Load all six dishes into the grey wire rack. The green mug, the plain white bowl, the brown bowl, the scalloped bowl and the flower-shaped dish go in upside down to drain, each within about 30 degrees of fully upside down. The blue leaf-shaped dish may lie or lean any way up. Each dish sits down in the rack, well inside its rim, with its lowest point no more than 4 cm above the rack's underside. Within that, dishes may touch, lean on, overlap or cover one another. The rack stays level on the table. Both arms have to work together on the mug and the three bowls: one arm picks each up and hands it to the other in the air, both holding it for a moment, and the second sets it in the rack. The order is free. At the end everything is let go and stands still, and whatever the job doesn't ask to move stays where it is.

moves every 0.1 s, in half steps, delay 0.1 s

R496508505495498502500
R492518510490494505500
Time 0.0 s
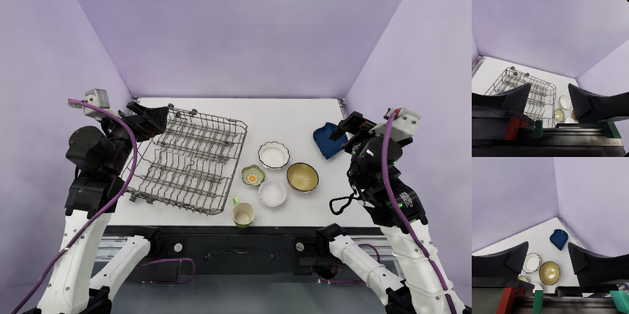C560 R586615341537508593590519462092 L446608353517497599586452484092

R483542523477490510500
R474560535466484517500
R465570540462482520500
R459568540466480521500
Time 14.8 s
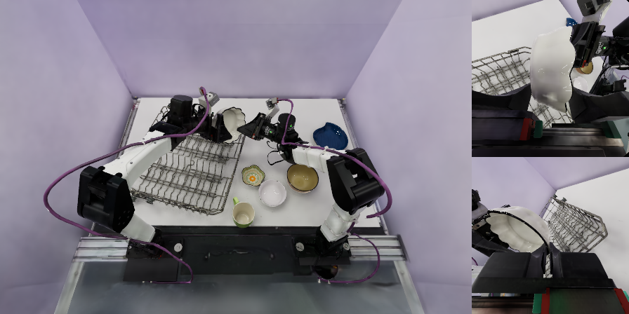C560 R504666383419511557545575549007 L493661372576545547564463433078

L510482512508498497481
L508480512508498495488
L506480511508500495484
L506482511508500497491
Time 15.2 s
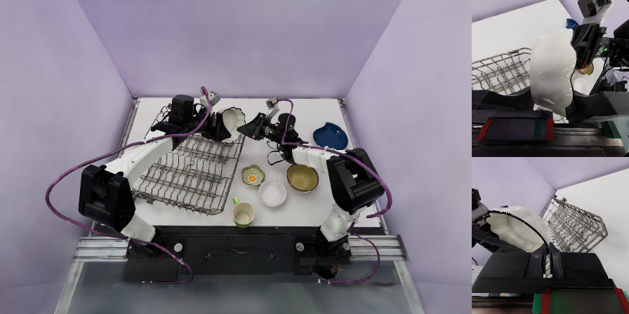C560 R504666383419511557545575549007 L493661373575545548565463433057

L507484509506500496488
L505486508505500498493
L506488507503500497489
L504492506503500499493
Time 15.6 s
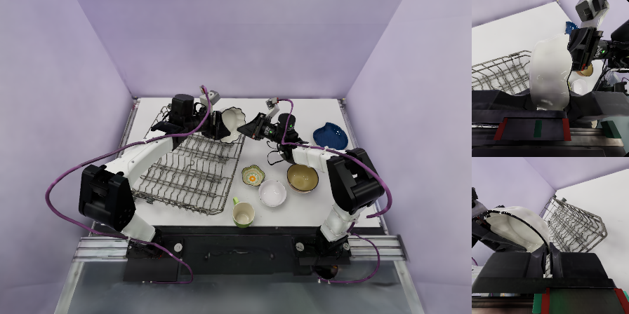C560 R504666383419511558545575549007 L494660374576543549564464432043

L503498503501500498486
L504498501501500498487
L502498501501500498488
hold
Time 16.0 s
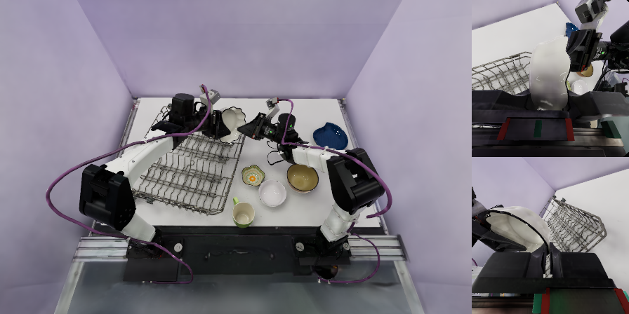C560 R504666383419511558545575548007 L494660375576543549564464432042

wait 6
R500500500500500500532
R500500500500500500532
R501502498498500499528
R501510498 L500494500
R501512496494500498500 L501492498
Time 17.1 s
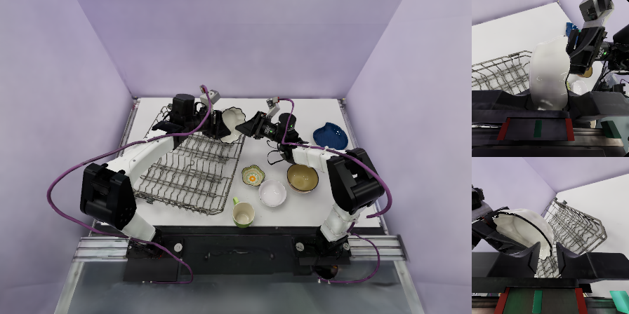C560 R504664383419509558544574550038 L494661375576543549565462434042

R501512496494500498500 L501492498
R501512496494500498500 L499494497
R505510493494500498500 L499494497
R510510491494500498500 L498496499
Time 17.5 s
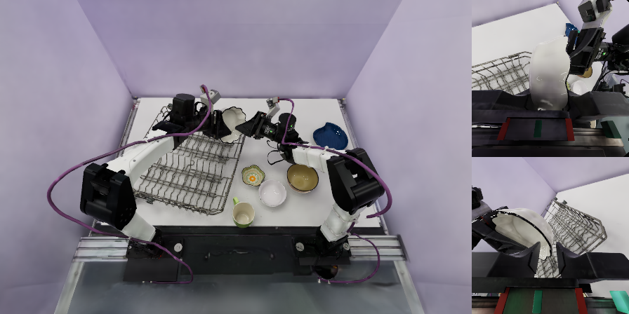C560 R504665383419509558544574550038 L495660375576543549564462433042

R522506481 L493496502
R537502471 L487496506
R554508454492500493500 L469500518508502512490
R569518443487502489500 L458502527512506520490
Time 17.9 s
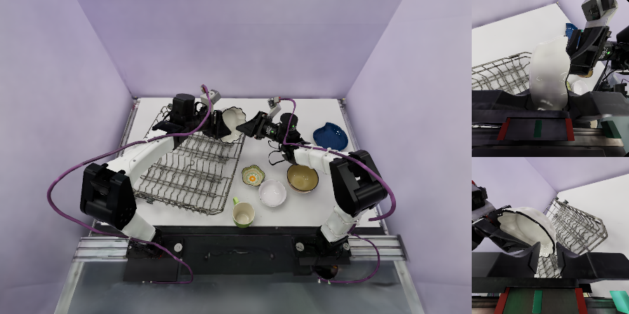C560 R506662381419508558544574551038 L494660375576543549564464432042

R573538434478502479500 L437508540518508531490
R571558427473502470500 L425508551524510539490
R565582424467502462500 L421514555526514544490
R562602421463502458500 L418522552526514551490
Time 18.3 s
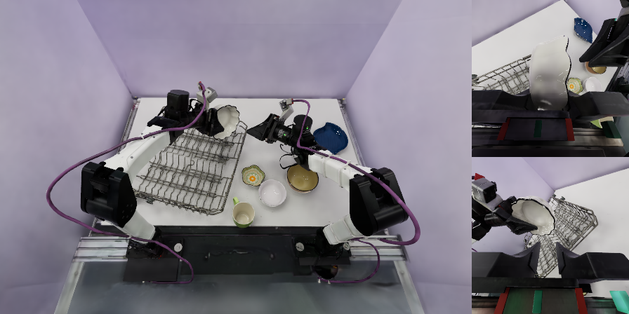C560 R516659374421515559549574547038 L487661380572546552566479428042

R561620418460504455500 L415528549525514552490
R561628418458506454500 L413532548524514554490
R562632421458508454500 L409530549524514554490
R563630424458508452500 L408528550526514555490
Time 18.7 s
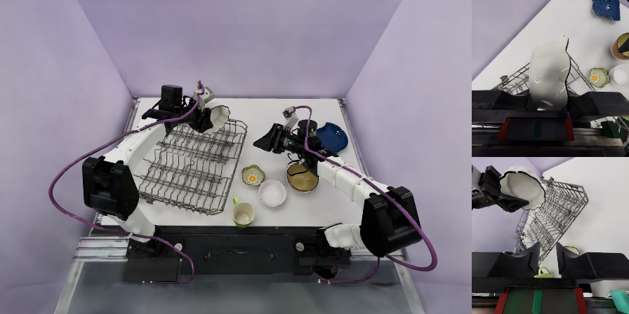C560 R522667363425534557561570537038 L475665388565554554562504422042

R560630427460508453500 L406526550527512553490
R558630428460508453500 L406526550527512553490
R554628433460508453500 L408524550527514553490
R546622436460506453500 L409524553527514553490
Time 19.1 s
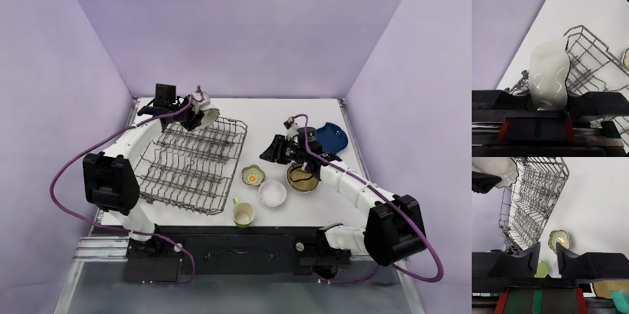C560 R529679356436555554574563524038 L463670394555560559553529421042

R540612447463506452500 L409524553527514553490
R534608455461506451500 L409524553529514552490
R530598466462506453500 L410526556531514553490
R528576478466506455500 L409530557533514553490
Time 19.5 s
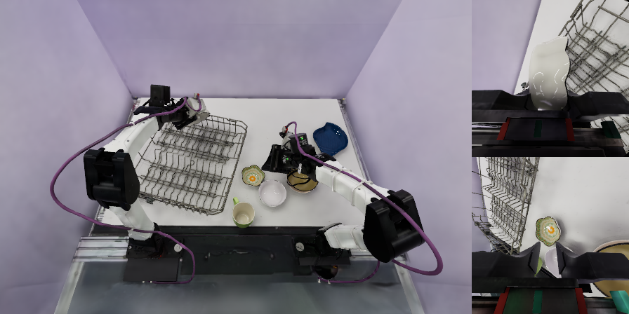C560 R532691350448573545584552513038 L451674401545563563538550422042

R523552490475506465500 L417546550529514552490
R521538491481504471500 L427558540524512548490
R520534486485504477500 L443554532519508539490
R518530486487502482500 L455546528521508536490
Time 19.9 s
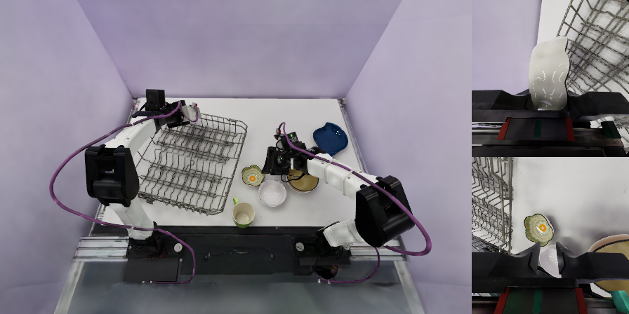C560 R533696349459583539591541507038 L440679407536562569520568429041

R514526486490502488500 L465536525521508534490
R512524490491502490500 L468530522520506531490
R510522491491502490500 L471526519516504525490
R508520490492500493500 L475526516514502525490
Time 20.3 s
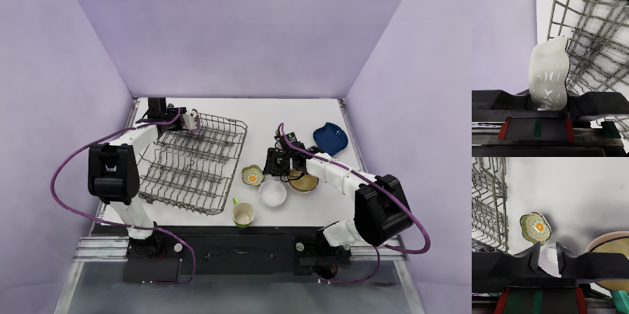C560 R534697349462585537592538506038 L437684410532561573505576435042

R505512493496500494500 L478524513514502525490
R503504497 L479526511515502527490
L484528509514504525490
L484526509514502525490
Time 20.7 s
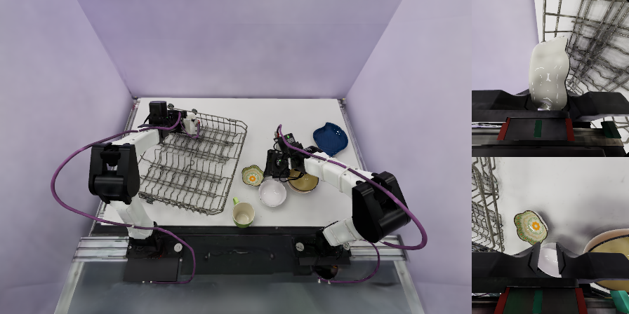C560 R535699348465587535593536505038 L434687411528558576496580441041

L488522510513502522490
L489514511511500517490
L492510510506500511490
L493506508503498508490
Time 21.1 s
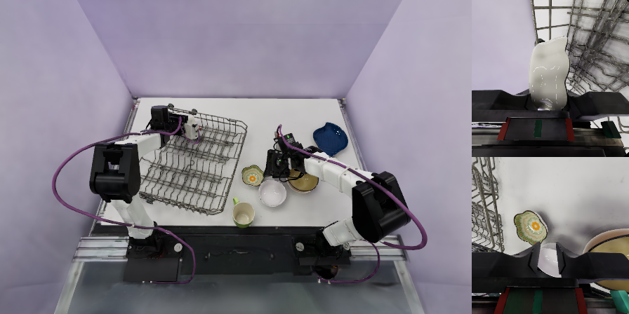C560 R535699348465587535593535505038 L433689411525556579487583445041

L492508505
L492512503
L493514502
L493514502
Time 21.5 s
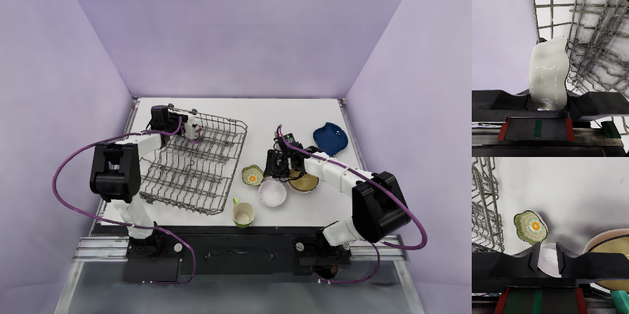C560 R535699348465587535593535505038 L433689412524555580486584447041

L496510500
L498506499
hold
hold
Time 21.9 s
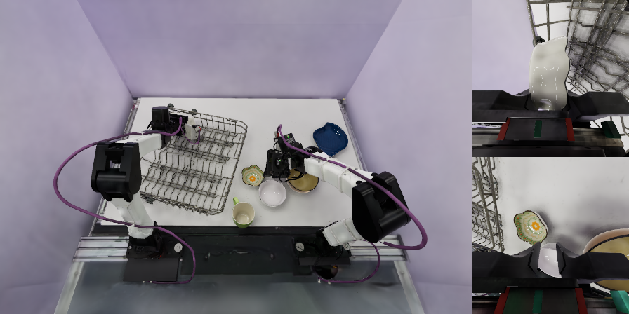C560 R535699348465587535593535505038 L432690412522556580485583446041

hold
R494508504 L502514501
R490518509500498500500 L503528503
R484536515500496500500 L503548503
R477552521 L504564501
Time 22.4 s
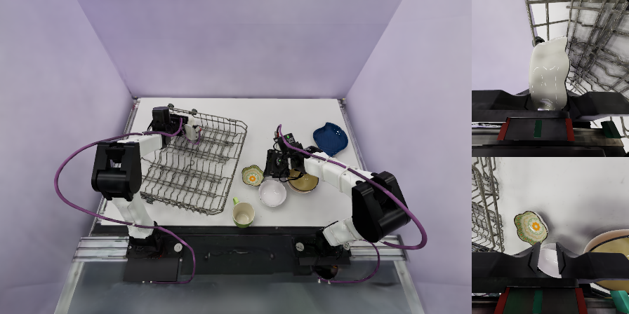C560 R534700348465587535593535505038 L432692412522556580485583446041

R474556522500494500500 L502554501
R476552523502494501500 L501534503
R481536521 L499518502
R485526516 L499516497
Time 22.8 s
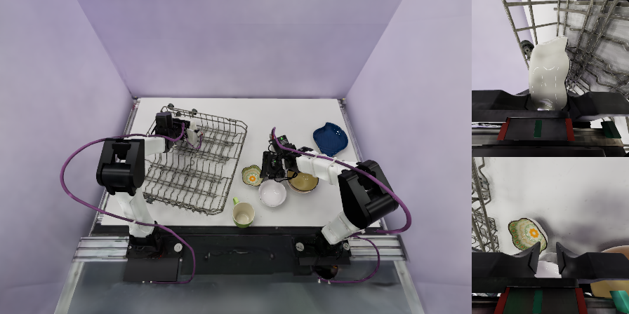C560 R532707350465588533594535506038 L432699413523555580485583447042

R489516511504498501462 L500516496496500499535
R493512506502498501462 L500516496496500499535
R497512503500498500475 L500518494494500500529
R500514500498498499495 L500524489490500498500
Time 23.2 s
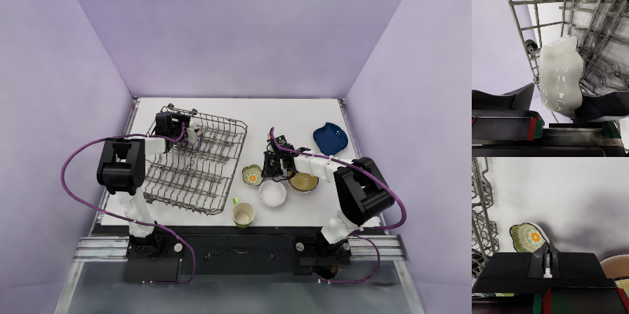C560 R530708352464587534593536507006 L432697414523552582485585450075

R500516500498498499495 L496528477487500501500
R498516499498498499495 L493528467485500501500
R501512498 L488530448480500503500
R503508497 L483526433475500503500
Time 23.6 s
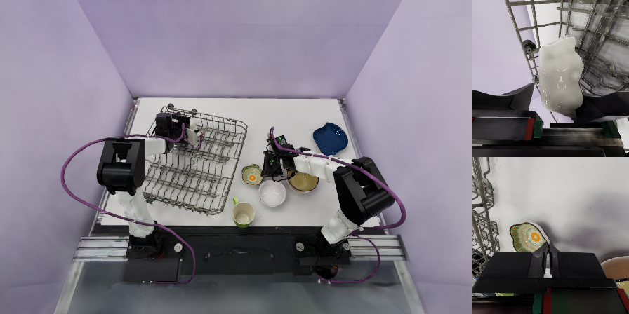C560 R530708353463586535593537508006 L432700413523554581485584448076

R505494498 L481512426477500504500
R504482500 L480492428481500505500
R505464504494498504495 L477484436483500504500
R503444510492498510495 L476488439483500504500
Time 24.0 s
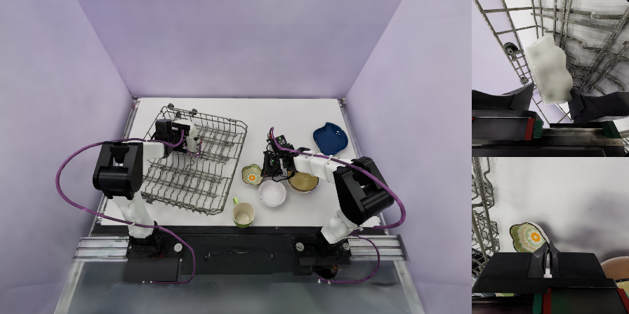C560 R530708352463587534593536508005 L431704403522563575483578440076

R498426516491498522495 L478488446485500501500
R493412519489496534495 L481486450487500499500
R485406511488496543495 L494462444484504485500
R475402503488494549495 L508438441480506475500
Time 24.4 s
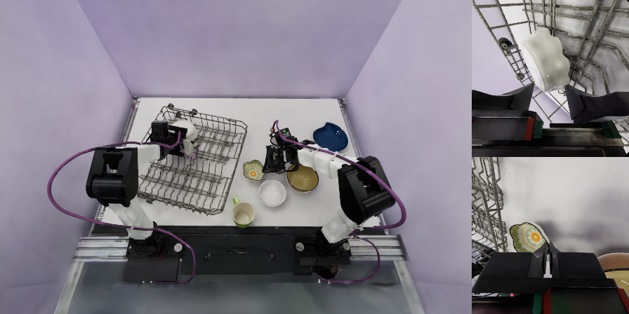C560 R531702355458586530590543505005 L429703397521567571482574435076

R468404494490494550495 L529420441479510464500
R466406489490494548495 L549420439475512458500
R466408489492494544495 L557436445473512460500
R465406491494498543495 L564448439472512457500
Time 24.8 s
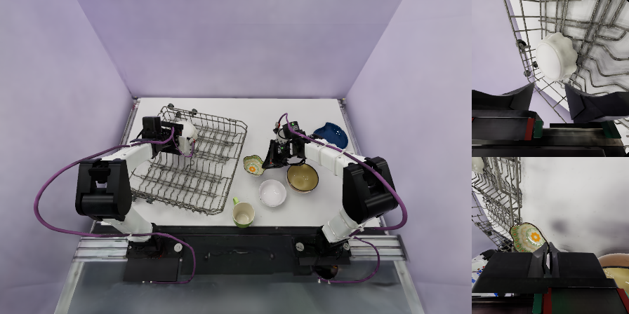C560 R529695356444579525582558503005 L432691392531566568488574434076

R465406491494500545495 L571450433470512456500
R468408490494500543495 L571450431472512457500
R466408487494502545495 L576442431476514457505
R466408487494502545495 L580440426477516455505
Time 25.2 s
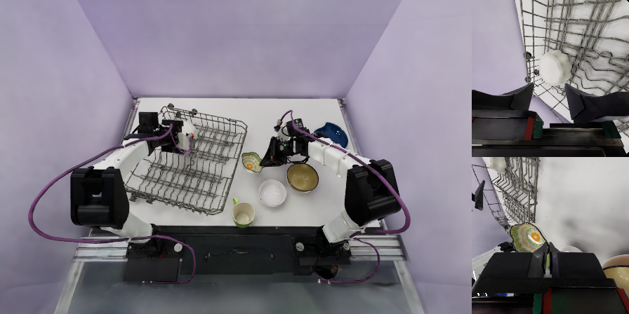C560 R526688354433571522573569501005 L439684386545565561497569428076

R466410487496502544495 L576446424479514455500
R467412485495502545495 L576446420479516454500
R467416481495502545495 L576446418479516454500
R470424478494500545495 L573456416479516455500
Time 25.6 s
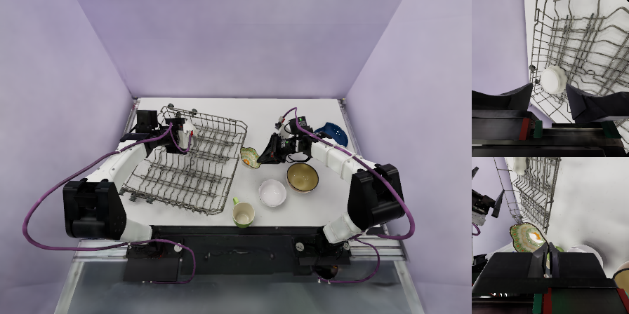C560 R522680354423561522562579498005 L449675379559558556504568426080

R470426473494500545495 L574468406477518455505
R469424475494500545495 L575476400477520455505
R471426474494500543495 L571478405478518457500
R471422474496500544495 L571468409482520457500
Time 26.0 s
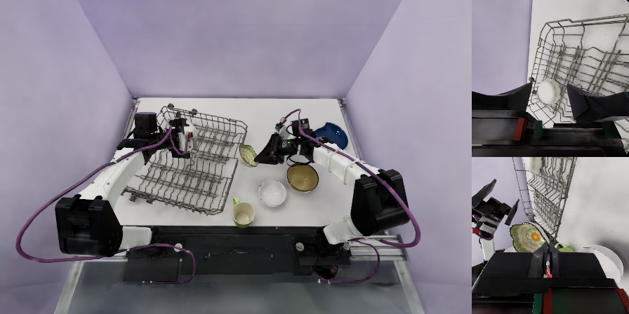C560 R519674352416549522549587493005 L459669370573548549510564423085

R471420474495500545495 L572462414485520456500
R472424472496500544495 L566466416485518456500
R470424471496498544495 L569468415485518456506
R471426470498498544495 L569466415487520456506
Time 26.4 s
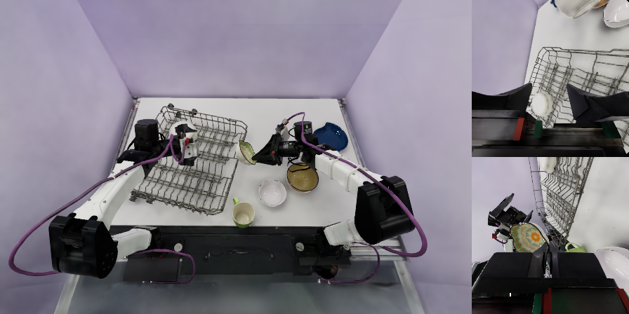C560 R516669350410537524535593488005 L468664359583535543516560421085

R474430473499496542495 L564466422489518457505
R477432472499498542495 L567462425489520457500
R480430475501498543495 L568462430489518455500
R483434476501498541495 L563464436490518460500
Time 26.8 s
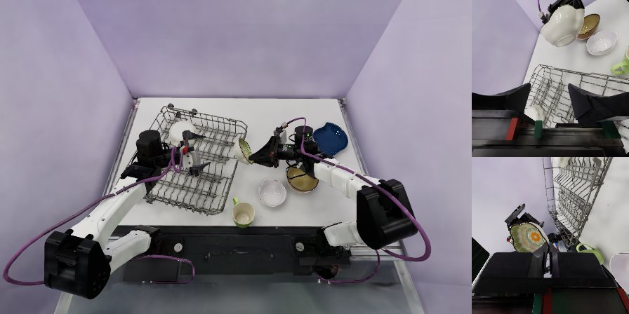C560 R513665347406524525520597483005 L478660349592519536520556419091

R487436478504498540495 L559466447492516460500
R488438480505498538495 L549466461493514463500
R490446481504498534495 L544470470494512466500
R493458485504496529495 L533480481492508471500
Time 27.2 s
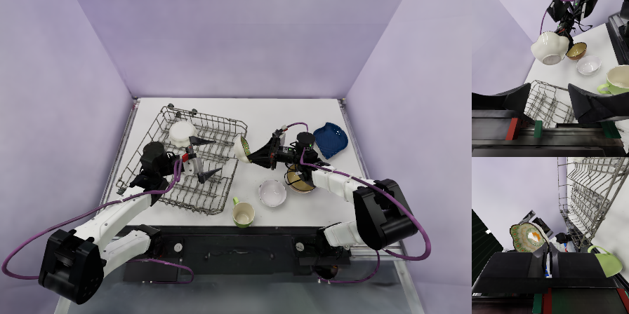C560 R511660345404509527504598482005 L488655341596502527522552417091

R496466488502498522495 L527486491491508473500
R498472489504498519495 L522488498492506476500
R499476487503498514495 L519492501492506476500
R498480489504498512495 L518494498493506478500
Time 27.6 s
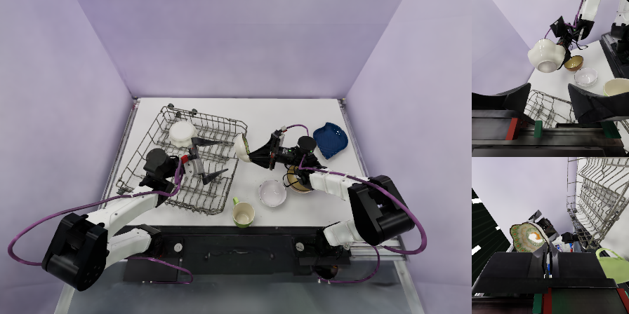C560 R510657345404501527496598482005 L493653339597490521524548416091

R499486491501498509495 L516492498493504478500
R499488491501498509495 L515492499495504481500
R501490492500498506495 L515492501493504480500
R500492494 L507498505492502486500
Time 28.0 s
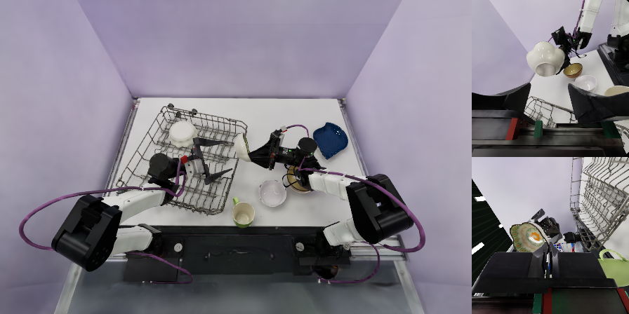C560 R510656344404497527492598482005 L496651339597480517524547415091

R500494496 L503500503491500490500
R499498497 L499502504491498495500
L499506504490496498500
L500514506487496501500
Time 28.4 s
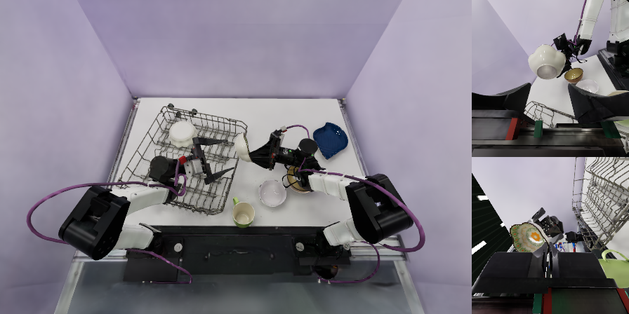C560 R509655344404495526490598483005 L497649338596474514526548416091

L499520508484496502500
L499518508484496502500
L500518506486498503500
L500512504490498503500
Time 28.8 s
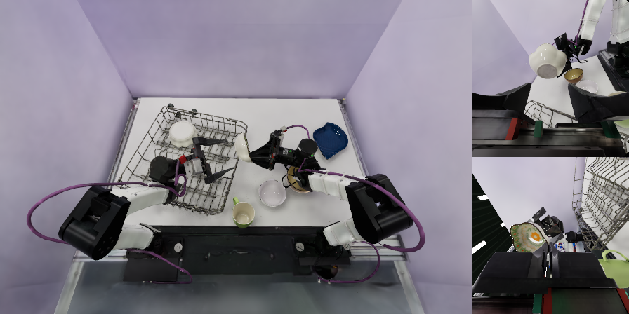C560 R509655343404495526490598483005 L497650339595475516527545415091

L499508502
hold
hold
L499494497
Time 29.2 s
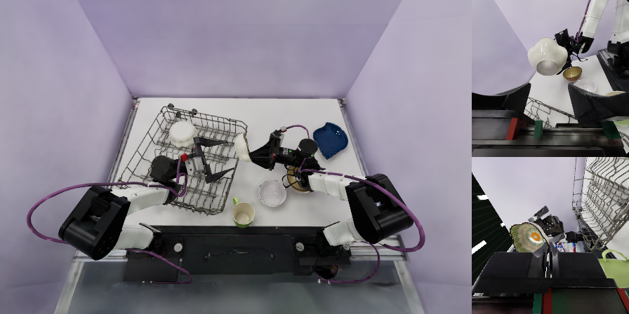C560 R509655343404495526490598483005 L497652340596477518527541413091

L501494498
L499494497
L499494497
L501494498
L501494498
L501496498
L501496498
L501496498
L501496498
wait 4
L509494504501500498500
L519492507499498497500
L535486514
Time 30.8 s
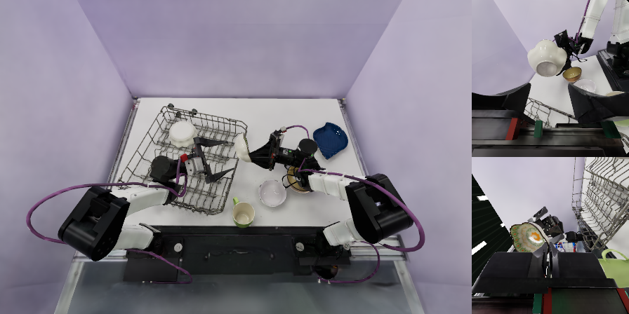C560 R509655343404496526491598482005 L497651339596477518526542413091

L543482523497496497500
L544482532495494496500
L530496533494492500500
L525502531492490499500
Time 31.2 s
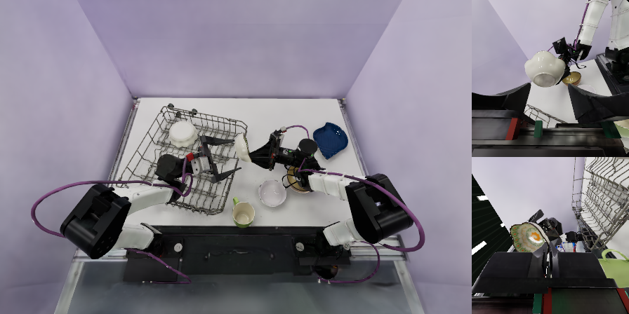C560 R509655343404496526491598482005 L503648338595474515525542413091

L522502528494490500500
L524498526494492500500
L523498528494492500500
L519500529496494500500
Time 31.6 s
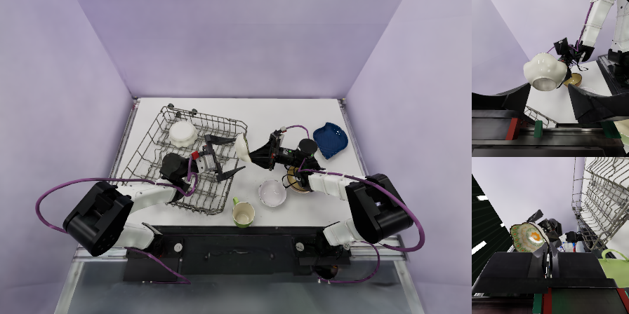C560 R509655343404496526491598482005 L506648339595474517527540413091

L518502526496494500500
L519502524495496502500
L516500519
L513500518
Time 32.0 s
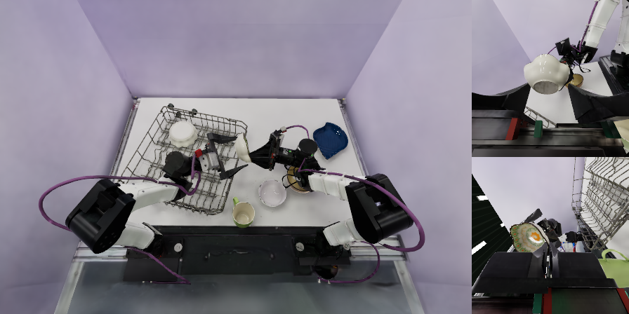C560 R509655343404496526491598482005 L508647340595474519528539412091

L511504517
L509504516
L509504516
L508504514
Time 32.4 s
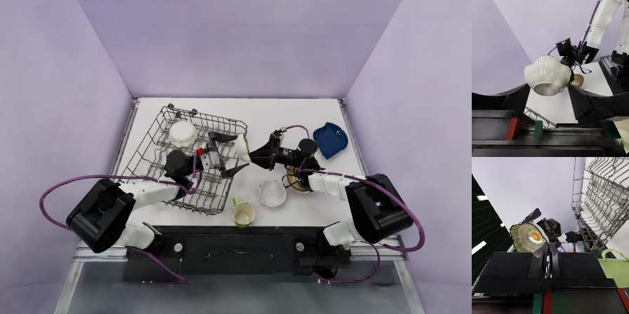C560 R509655343404496526491598482005 L509647341595474519529539412091

L505504510500498500493
L502502505500498500493
L501498503501498498489
L500494500503498499494
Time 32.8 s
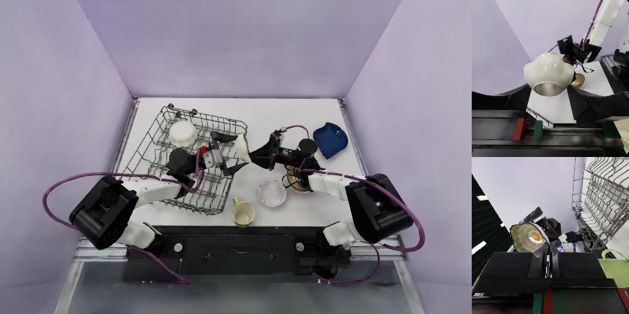C560 R509655344404496526491598482005 L510648343595475520529538412084

L500492500503498499486
L499492502503498499487
L499492502503498499487
L499492502
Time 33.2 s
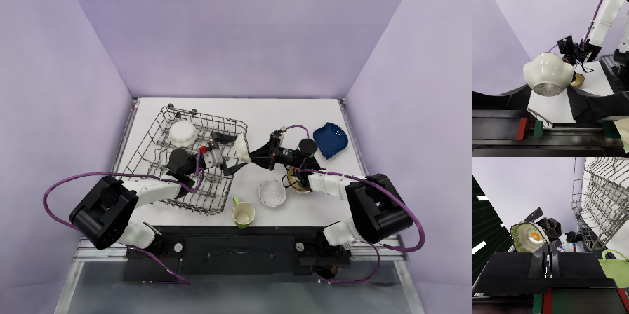C560 R509655344404496526491598482005 L510648343595476520529538412082

L499492502
L499492502
L500492500
L499492502
L499494502
L499494502
L499494502
L499494502
L500494500
L499494502
R501500498500500500533 L499494502
R501500498500500500533 L499494502
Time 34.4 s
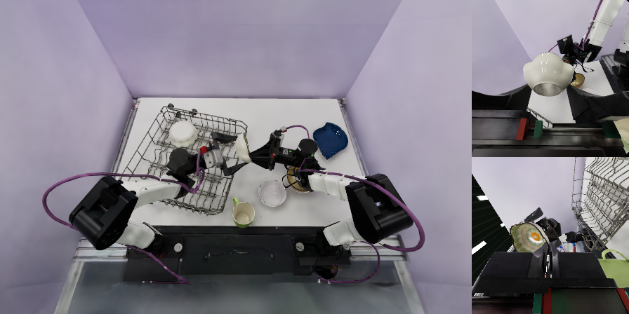C560 R509655344404496526491598483007 L510648343595476521529538412082

R501500498500500500529 L498494499
L498502493
L500504489498506499490
L500504489498506499490
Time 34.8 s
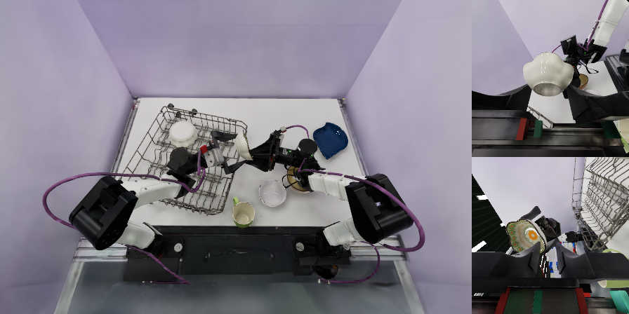C560 R509655343403496526491598482037 L510647344594475523532539414082

L500504489498506499490
R504500500 L500504489498506499490
R509500499 L499506491
R518500498500502496500 L491506495
R527498496501504492500 L485508501
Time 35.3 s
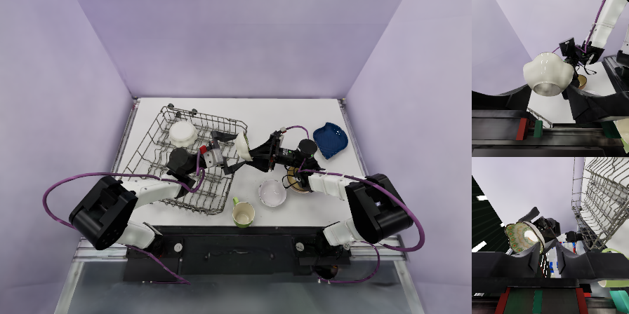C560 R509656343403496526491598482037 L511646343594474521530539413082

R537498493500506478500 L465512508493498512490
R545504489498508465500 L445516515492492521490
R539524487494506453500 L424524520487486534490
R531538492492506448500 L416540519483484545490
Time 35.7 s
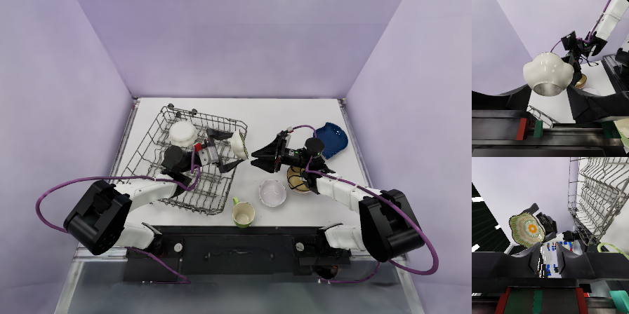C560 R515654341404503529499599484037 L505644344595476522530540413082

R520540499490504458500 L440558516480488542490
R515554499487504456500 L442576518474490546490
R513558499486506452500 L440582522473490548490
R510536502493506461500 L447566520478492541490
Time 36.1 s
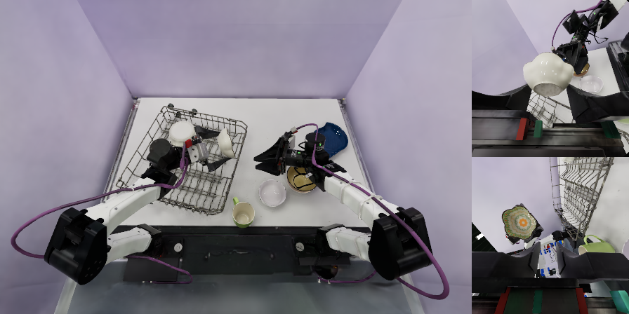C560 R518660340407523530518596480037 L495647346595492530530540414082

R508534501497504458500 L439558515482490542490
R508540497494504455500 L435560507483494545490
R506528500495502462500 L445554505485496539490
R508530501496502460500 L437556504482494540490
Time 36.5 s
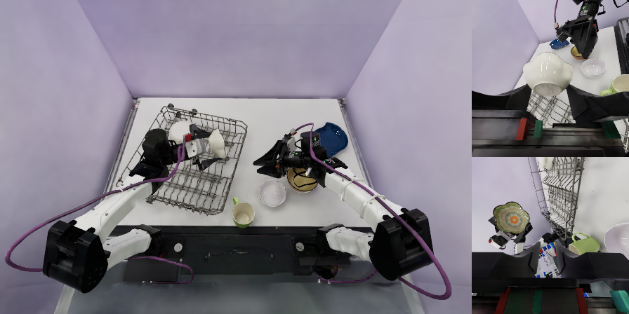C560 R518665339414541530535591477037 L485654350592512537530539413082

R510540502494502455500 L434562498481496544490
R508534501493502461500 L444550496484498537490
R506534500492500459500 L434552498482496540490
R510538502491502456500 L428564498479494543490
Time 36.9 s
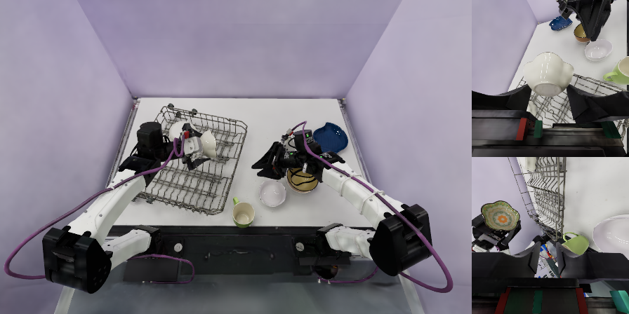C560 R519670338422556529550582474037 L476658352587529540527540412082

R508528501493502463500 L439560498481496538490
R511532500492500459500 L432564500480494542490
R515534499491500456500 L427566496477496545490
R512526502493500463500 L437552497479498537490
